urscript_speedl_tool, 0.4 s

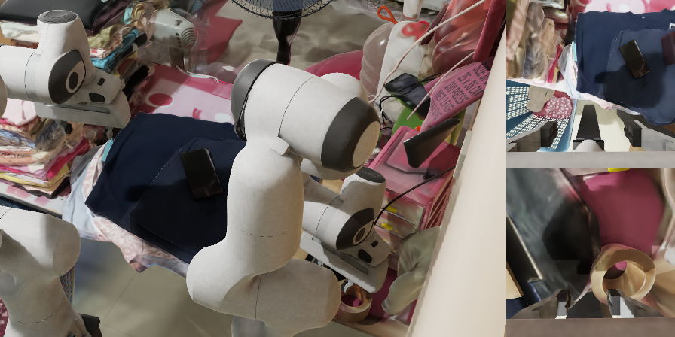R 180 1161 793, -16 96 -22, 76 -2 -65, 42. L -357 915 1007, 1 100 -1, 98 -1 -20, 78. Camera 1228, 0 72 70, 100 0 0

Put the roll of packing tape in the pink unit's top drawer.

speedl(in_tool([0.002, -0.002, 0.026, 0.00, 0.00, 0.00]), a=5) # right
rq_move(114) # right
speedl(in_tool([0.000, 0.000, 0.000, 0.00, 0.00, 0.00]), a=5) # left
rq_move(0) # left
